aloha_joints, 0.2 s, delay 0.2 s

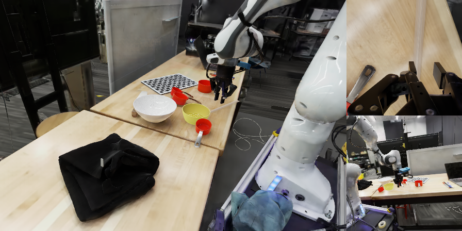R joints -1 -5 -33 -153 -6 148 -106, 343 -227 58, -2 -1 -100, -98 22 2, 32. Camera 35 587 469, 48 -70 -53, -79 -61 8
[-0.019, -0.087, -0.575, -2.666, -0.111, 2.579, -1.854, 0.36]

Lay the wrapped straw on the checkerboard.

[-0.012, -0.068, -0.587, -2.661, -0.071, 2.602, -1.913, 0.36]
